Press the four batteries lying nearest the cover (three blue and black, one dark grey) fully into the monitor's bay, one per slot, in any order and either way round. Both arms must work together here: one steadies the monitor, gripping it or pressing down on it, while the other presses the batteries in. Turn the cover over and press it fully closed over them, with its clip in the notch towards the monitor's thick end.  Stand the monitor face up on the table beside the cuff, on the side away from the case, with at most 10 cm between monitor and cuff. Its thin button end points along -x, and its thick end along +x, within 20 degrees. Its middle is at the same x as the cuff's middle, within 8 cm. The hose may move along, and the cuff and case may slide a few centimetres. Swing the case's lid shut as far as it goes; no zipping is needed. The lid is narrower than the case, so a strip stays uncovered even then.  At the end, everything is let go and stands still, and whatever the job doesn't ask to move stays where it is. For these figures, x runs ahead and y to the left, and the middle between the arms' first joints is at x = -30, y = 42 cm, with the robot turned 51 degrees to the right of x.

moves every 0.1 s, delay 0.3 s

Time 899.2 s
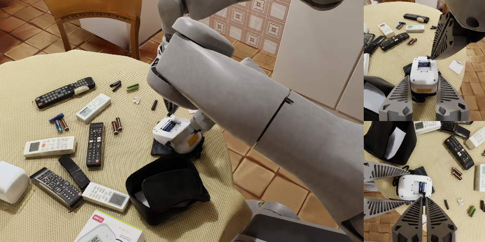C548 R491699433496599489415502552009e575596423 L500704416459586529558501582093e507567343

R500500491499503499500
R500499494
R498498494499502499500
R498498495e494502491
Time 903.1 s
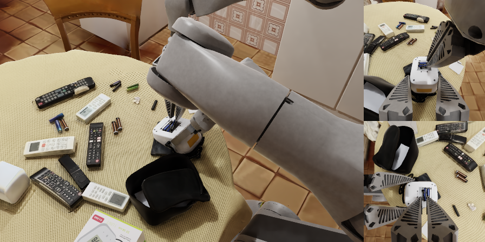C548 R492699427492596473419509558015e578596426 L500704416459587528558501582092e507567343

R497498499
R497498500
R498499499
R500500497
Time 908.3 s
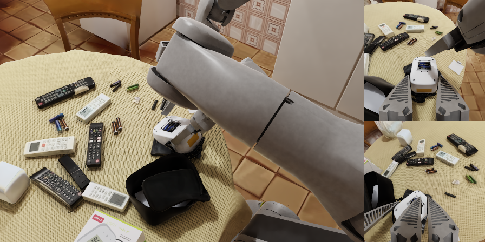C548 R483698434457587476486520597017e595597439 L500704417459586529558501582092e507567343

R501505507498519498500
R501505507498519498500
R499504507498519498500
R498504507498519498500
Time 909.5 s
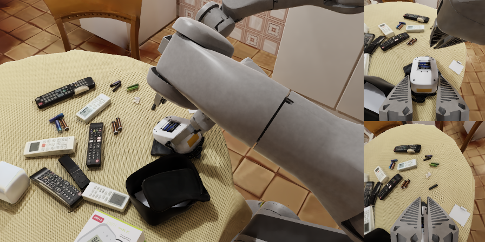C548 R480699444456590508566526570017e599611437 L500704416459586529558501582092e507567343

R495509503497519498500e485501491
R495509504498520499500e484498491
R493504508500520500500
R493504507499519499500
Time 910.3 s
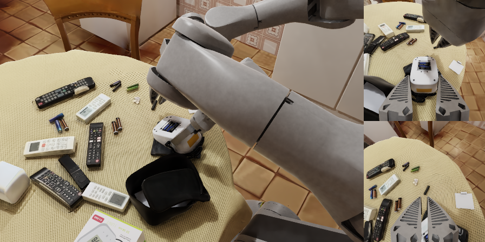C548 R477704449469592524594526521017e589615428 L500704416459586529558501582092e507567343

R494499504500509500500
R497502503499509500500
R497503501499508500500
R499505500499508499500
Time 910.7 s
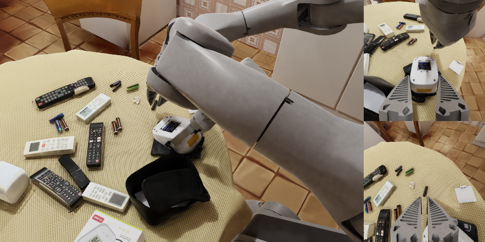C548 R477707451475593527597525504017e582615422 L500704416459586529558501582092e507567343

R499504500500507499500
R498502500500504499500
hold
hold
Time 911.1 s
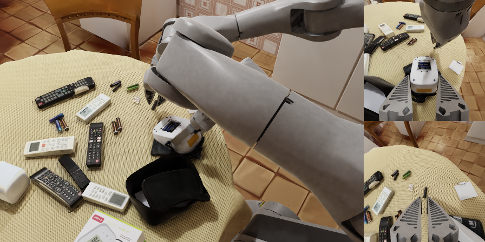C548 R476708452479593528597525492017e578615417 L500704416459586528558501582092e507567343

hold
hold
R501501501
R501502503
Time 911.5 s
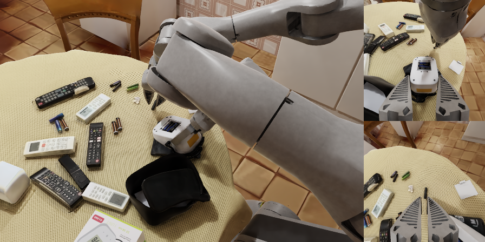C548 R475708452480594529596524489017e576615414 L500704416459586528558501582092e507567343

R501502503
R500503504
R500504504
R501505503
R501505503
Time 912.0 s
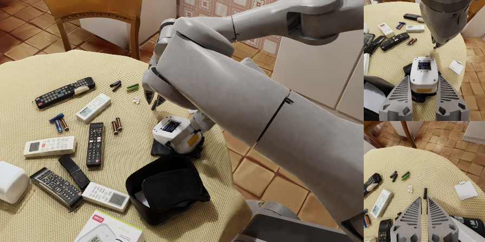C548 R476709453480594529596524489017e576615414 L500704416459586528558501582092e507567343

R501505504
R501505503
R501505503
R501505503
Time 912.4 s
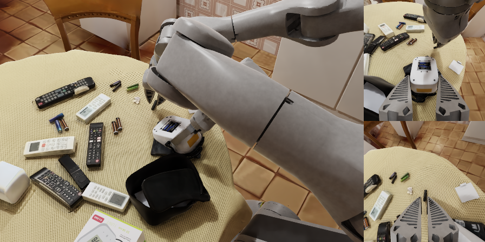C548 R476710454480594529596524489017e575616413 L500704416459586528558501582092e507567343

R501505503
R500505503
R500506503
R500505501
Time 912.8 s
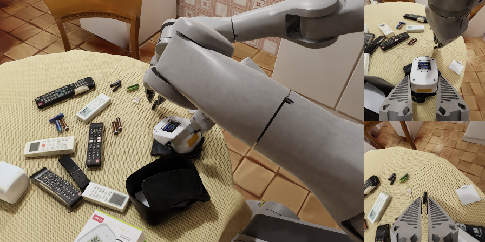C548 R476711456480594529596524489017e575616412 L500704416459586528558501582092e507567343

R500505500
R499506501
R499507501
R499506499
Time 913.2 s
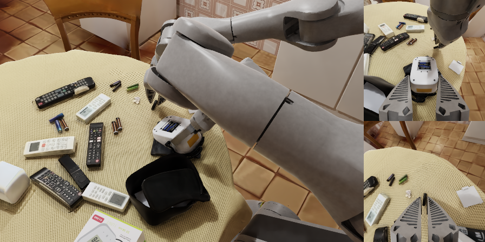C548 R476712457480594529596524489017e574617410 L500704416459586528558501582092e507567343

R499505498
R499505498
R499504498
R499504499
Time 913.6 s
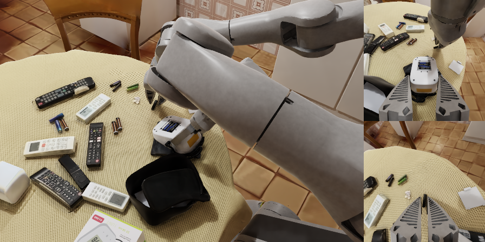C548 R476714458480594529596524489017e572617405 L500704416459586528558501582092e507567343

R499504500
R500504500
R500503500
R500500500
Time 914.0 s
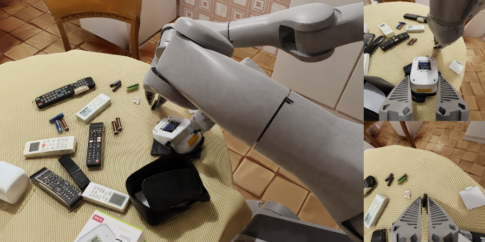C548 R475715457479594529596524489017e571618402 L500704416459586528558501582092e507567343

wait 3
R500501500500500500495
R500502500500500500495
hold
hold
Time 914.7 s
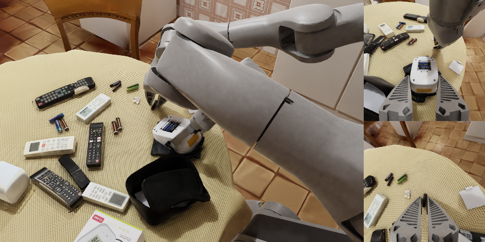C548 R475715457479594529596524489016e570618402 L500704416459586528558501582092e507567343

R500501501500500500495
R500501501500500500495
hold
hold
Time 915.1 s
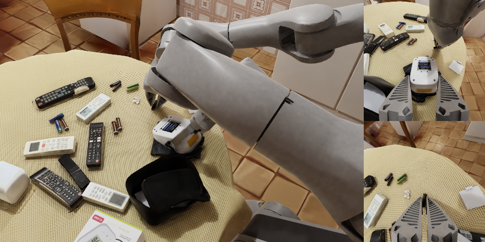C548 R476716457480594529596524489011e570618402 L500704416459586528558501582092e507567343

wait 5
R500496500
R500493500
R501486499500498500500
R499481498501495501500e525496549
R501483499501489502500e533497557
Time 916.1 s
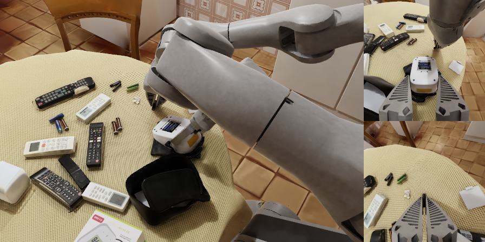C548 R476715457480594529596524489009e571618403 L500704416459586529558501582092e507567343

R506487500502484501500e533496550
R508490501502483500500
R505492497502481500500
R504493496501481500500
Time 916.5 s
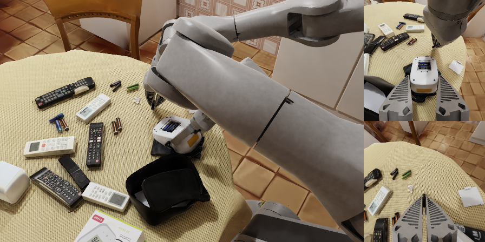C548 R475711454476594526597524502009e578616416 L500704416459586528558501582092e507567343

R505493495501481500500
R504493495502481500500
R504493495502481500500
R504493495502480500500
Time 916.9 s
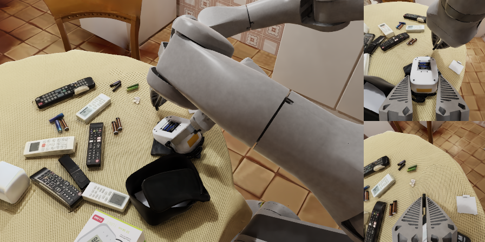C548 R478709451470593520593524528009e586614426 L500704416459586528558501582092e507567343

R504493495502480500500e505483511
R504492494501481499500e502483509
R501488494501481500500
R502491495502481500500
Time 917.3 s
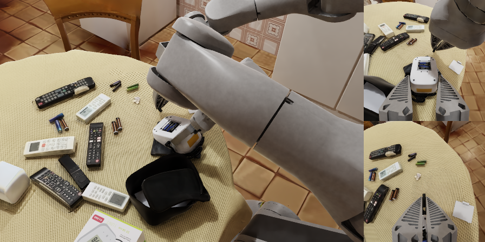C548 R480709448466593513581523554009e590611431 L500704416459586528558501582092e507567343

R504493494502481500500
R504493494502481500500
R503493492501481500500
R503493492501481500500
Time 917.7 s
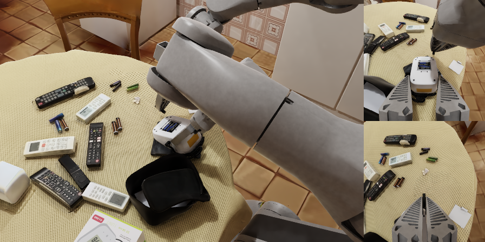C548 R481707444464593504563521574009e590606433 L500704416459586528558501582092e507567343

R503492492502481499500
R503492492502481499500
R501492491501480500500
R502492492501481500500
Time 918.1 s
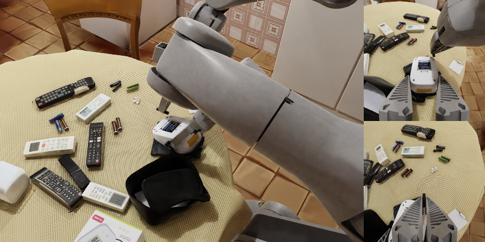C548 R483705441464593495540520589009e588602433 L500704416459586528558501582092e507567343

R502492492501481500500e493495496
R501492491502481500500e493495496
R502494489501481500500
R502494490501480500500
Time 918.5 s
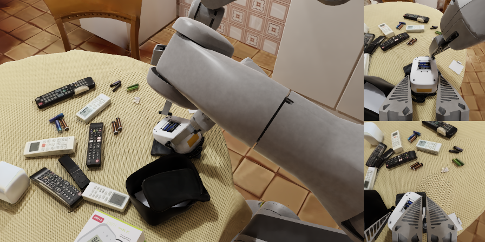C548 R485704437468594487513518597009e585599431 L500704416459586528558501582092e507567343

R498491491501481501500
R498491491501481501500
R499491491502480501500
R499492491502480501500
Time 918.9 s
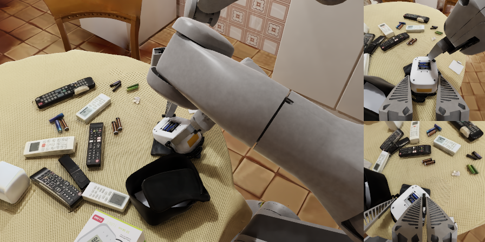C548 R488703433474594480486517598009e582597430 L500704416459586528558501582092e507567343

R499492491501480501500
R499492491501480501500
R499492491501480501500
R500493491501481501500
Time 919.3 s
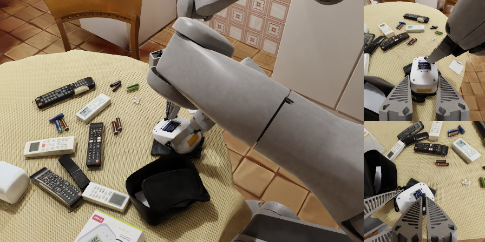C548 R489701430481595475459516590009e580595428 L500704416459586528558501582092e507567343

R500495492501483501500
R501497493501488501500
R501499494501490500500
R501497497501490500500e496506494
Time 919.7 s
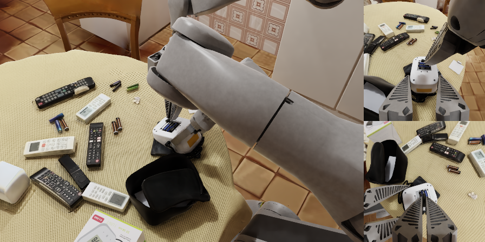C548 R490699426488595471437515576009e577596425 L500704416459586528558501582092e507567343

R500498495501489500500
R501500494500491500500
R501500494500492501500
R502499496500493500500
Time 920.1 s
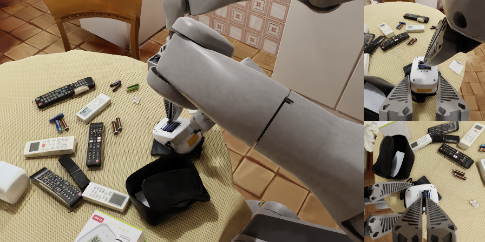C548 R491698424492595471426514566009e576597423 L500704416459586528558501582092e507567343

R500498500501495500500
hold
hold
hold
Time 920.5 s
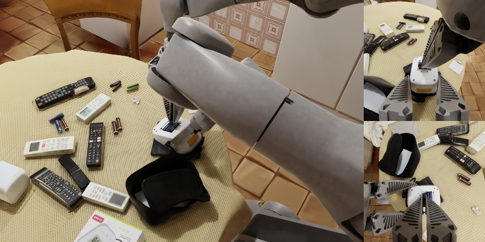C548 R491698423495595470420514558009e575599421 L500704416459586528558501582092e507567343

hold
R502505499
R504509498501500499500
R504509499
R503508499
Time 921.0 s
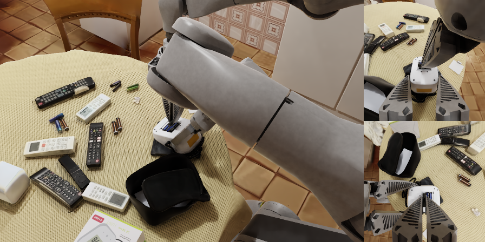C548 R491698422495596471419514557009e574599421 L500704416459586528558501582092e507567343

R502506499500501500507
R501502501500501500507
R500500501500501500506
hold
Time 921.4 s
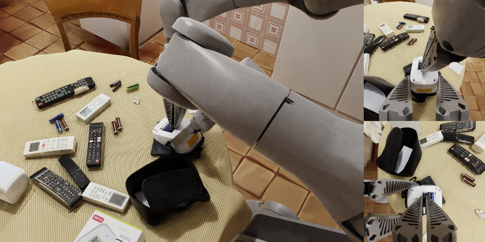C548 R493701421496596472419514557009e575599421 L500704416459586528558501582092e507567343

hold
hold
hold
hold
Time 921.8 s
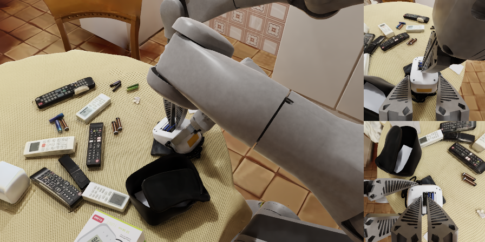C548 R493702422496596472419514557015e575599422 L500704416459586528558501582092e507567343

R500496502
R499493503
R500490506498500501500
R500489509496500503500
R500492508495501504500
R501496505495501504500
R501498504496500503500
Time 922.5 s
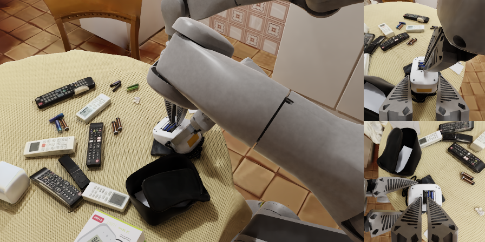C548 R493700423495595470419514558015e576599423 L500704416459586528558501582092e507567343

R500498502497500502500
hold
R500500498
R499500498
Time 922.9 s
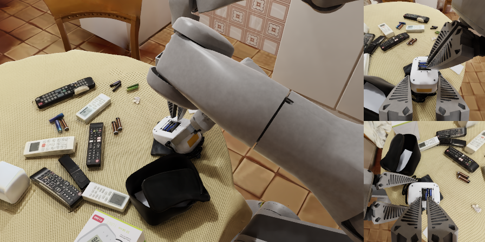C548 R494698426491593465420514558015e579599426 L500704416459586528558501582092e507567343

R499500498
R499500497e500496501
R500500498e500495502
R496496502
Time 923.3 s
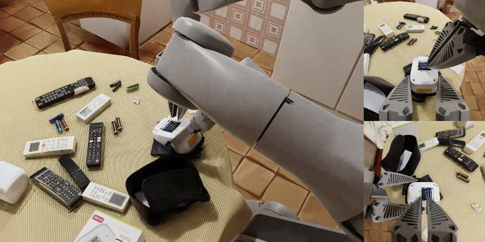C548 R494698426491593464420514558015e579599426 L500704416459586528558501582092e507567343

R498498501
R501500502
R501501502
hold
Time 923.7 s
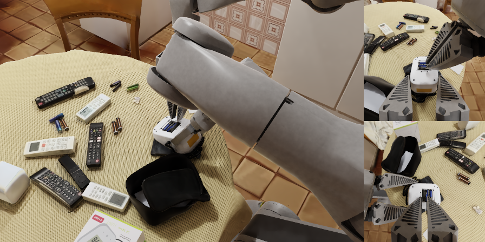C548 R494698425491593463419514557015e579599426 L500704416459586528558501582092e507567343

hold
hold
hold
hold
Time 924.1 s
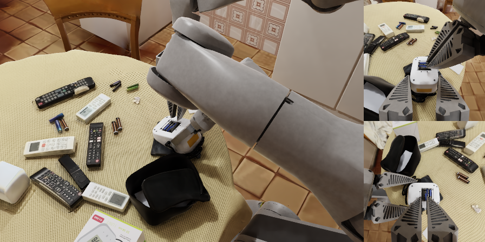C548 R494698426491593464419514558015e579598426 L500704416459586528558501582092e507567343

R502502500498500502500
R504504501496501504500
R504505504495502505492
R503506503494502505492
R501507499496501503500
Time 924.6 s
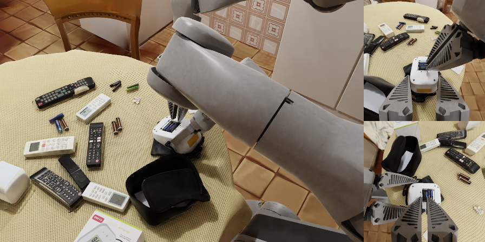C548 R494699425489592462419514557015e580599428 L500704416459586528558501582092e507567343

R499507496498501501505
R496503494500501501505
R496503493500500500505
R498500498500500500505
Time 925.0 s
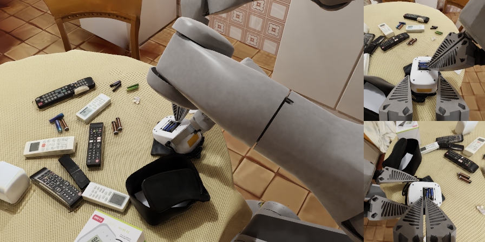C548 R495701426484589457419513557002e585600431 L500704416459586528558501582092e507567343

R499503497
R500505497
R500504498
R501505498500501500496
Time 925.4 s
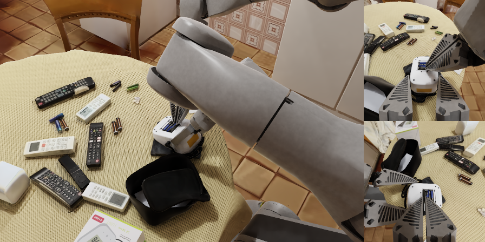C548 R494702424484589457419513557004e584600431 L499704416459586528558501582092e507567343

R502506498
R502505498
R502505499
R503505499
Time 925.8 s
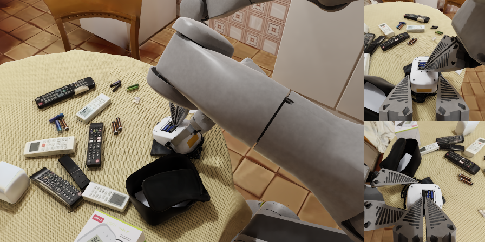C548 R494703423483589457419512558002e585600431 L499704416459587528558501582092e507567343

R503505499
R502505499
R502504499
R502504499
R502504499
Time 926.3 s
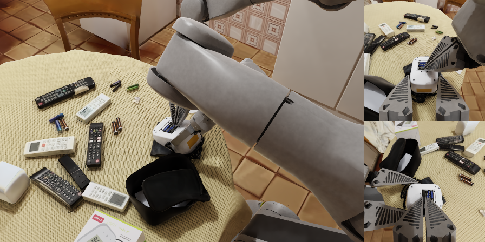C548 R494703423483589457419512558002e585600431 L499704416459587528558501582092e507567343

R502504499
R502504499
R503505499
R503506498
R503507497e499504498
R503507497 L500499502
R503508497 L500499502
R503508496 L500499502
R504508497 L500498503
R504508497 L500498503
